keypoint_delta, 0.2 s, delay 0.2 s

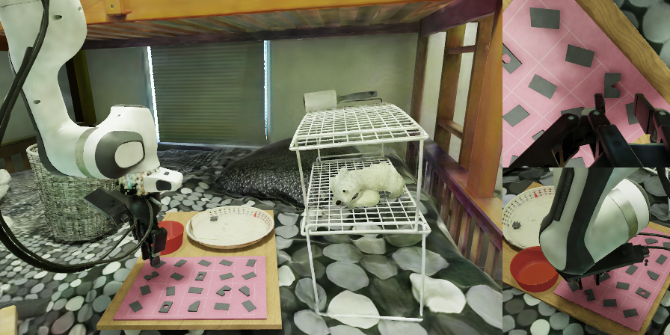R -247 419 690, -1 100 -1, -69 0 73, 35. Camera 488, -1 29 96, 100 4 0

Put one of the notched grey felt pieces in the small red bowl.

R496526496503500497497500504
